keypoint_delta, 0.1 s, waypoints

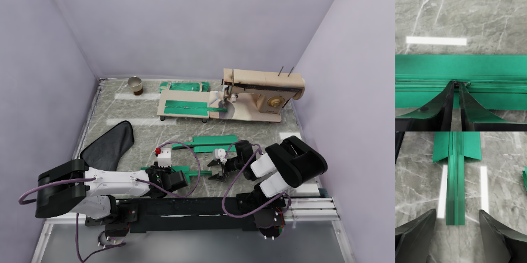R 73 839 289, -95 32 -5, -5 0 100, 60. L -135 821 272, -11 67 74, 99 10 6, 10. Camera 861, 2 86 51, 100 -2 0

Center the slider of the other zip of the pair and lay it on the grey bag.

R464417530530560502528555502 L428414544469501496489503492
